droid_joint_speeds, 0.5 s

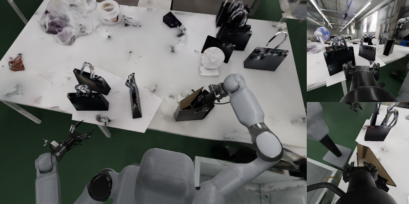R joints 55 48 -95 69 55 8 -84, 511 -170 206, -21 48 -85, 92 39 -1, 43. L joints 127 -60 -95 -116 -54 10 51, 297 450 175, 89 -36 -29, -37 -93 1, 88. Camera -3 -5 1269, 43 8 -90, 19 -98 0

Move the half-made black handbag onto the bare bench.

[0.01, 0.01, -0.13, 0.00, 0.11, 0.11, 0.07, 0.52, 0.00, 0.00, 0.00, 0.00, 0.00, 0.00, 0.00, 0.00]
